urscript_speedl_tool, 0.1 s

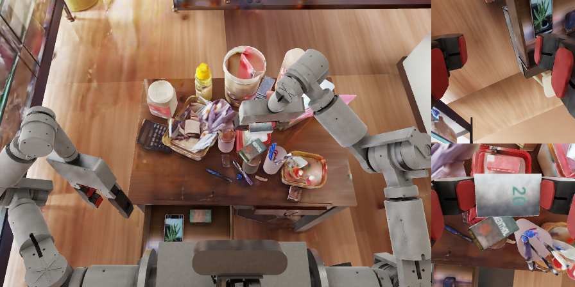R 171 1026 528, -1 96 29, 100 -1 8, 63. L -345 1090 236, 14 95 -27, 91 -23 -34, 106. Camera 1226, 1 92 40, 100 -1 0

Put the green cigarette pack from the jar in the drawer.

speedl(in_tool([-0.130, -0.085, -0.155, 0.02, 0.04, 0.01]), a=5) # right
rq_move(130) # right
speedl(in_tool([0.000, 0.000, 0.000, 0.00, 0.00, 0.00]), a=5) # left
rq_move(1) # left
